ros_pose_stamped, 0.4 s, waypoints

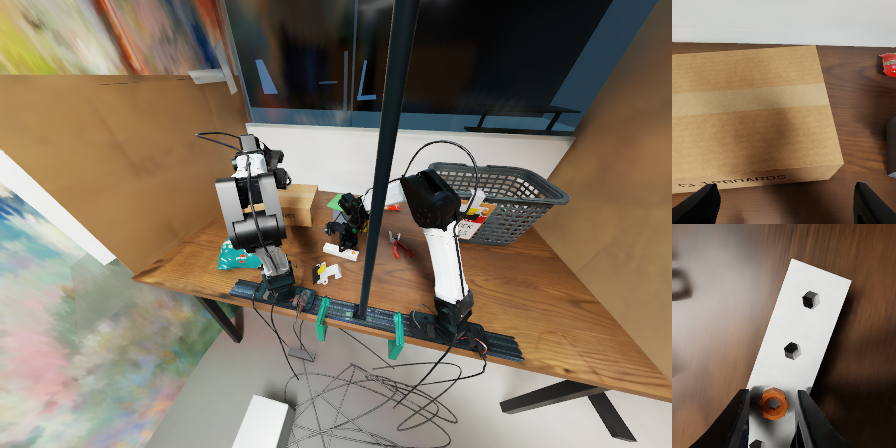R 254 111 42, -6 37 -93, 98 18 1, 25. L 329 374 278, 81 1 -58, 2 -100 0, 69. Camera -296 9 621, 76 17 -63, 22 -98 0
right_pose: {position: {x: 0.2535, y: 0.1108, z: 0.0418}, orientation: {x: -0.626, y: -0.756, z: -0.127, w: 0.145}}
right_gripper: {position: 0.0245}
left_pose: {position: {x: 0.3289, y: 0.3737, z: 0.2779}, orientation: {x: -0.889, y: -0.006, z: -0.457, w: 0.005}}
left_gripper: {position: 0.0691}

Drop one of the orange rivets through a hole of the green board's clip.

right_pose: {position: {x: 0.2529, y: 0.1108, z: 0.0394}, orientation: {x: -0.627, y: -0.756, z: -0.121, w: 0.144}}
right_gripper: {position: 0.0239}
left_pose: {position: {x: 0.3289, y: 0.3738, z: 0.2781}, orientation: {x: -0.889, y: -0.006, z: -0.458, w: 0.006}}
left_gripper: {position: 0.0698}
